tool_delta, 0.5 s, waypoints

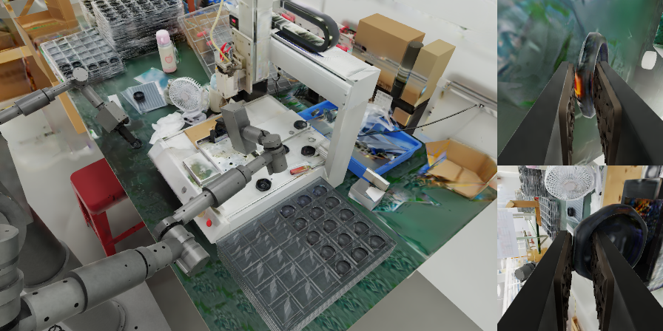R -92 748 885, -52 41 74, 27 91 -31, 11. L -487 965 1029, 61 70 -38, 60 -71 -37, 10. Camera 1007, 0 74 68, 100 0 0

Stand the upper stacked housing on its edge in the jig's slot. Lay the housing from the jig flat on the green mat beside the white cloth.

R500505502499500499496 L500498502500500500495
